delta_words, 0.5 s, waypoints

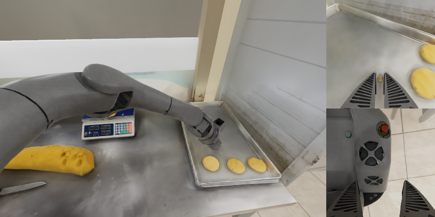R 254 1049 -76, 0 100 -2, 100 0 1, 119. L 290 591 463, 48 81 34, 58 0 -82, 21. Base. Camera 648, 0 59 81, 100 0 0

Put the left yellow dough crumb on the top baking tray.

R right 0 close 1 L right 2 up 6 near 2 tipright 1 open 2 B500500500
